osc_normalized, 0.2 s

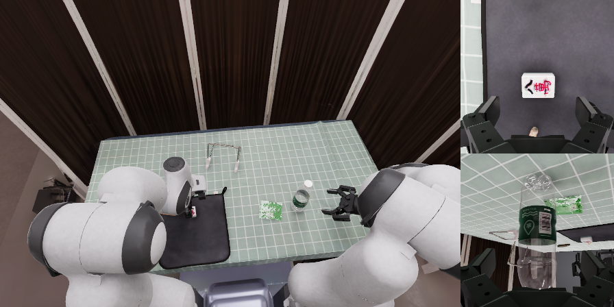R 338 -355 146, 38 78 -50, -90 44 1, 85. L 362 200 83, 0 0 -100, -99 -15 0, 76. Camera -85 20 1101, 57 0 -82, -2 -100 -2

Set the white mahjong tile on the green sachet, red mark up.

[0.000, 0.000, 0.000, 0.000, 0.000, 0.000, -0.99, -0.001, -0.004, -0.049, 0.000, 0.000, 0.000, -0.79]
